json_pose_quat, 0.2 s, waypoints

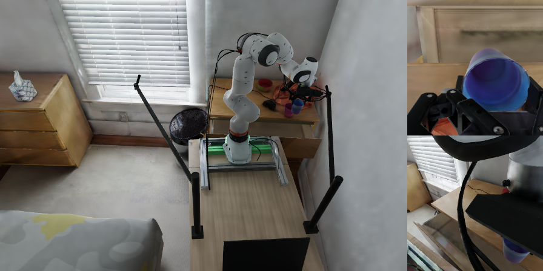R 224 -431 163, 4 -1 -100, 13 99 -1, 75. Camera -1206 252 1310, 71 -2 -71, -3 -100 0
{"arm": {"position": [0.224, -0.431, 0.163], "rotation": [0.019, 0.066, 0.998, -0.004], "gripper": 0.075}}

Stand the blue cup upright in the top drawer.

{"arm": {"position": [0.195, -0.426, 0.136], "rotation": [0.024, 0.053, 0.998, -0.004], "gripper": 0.035}}
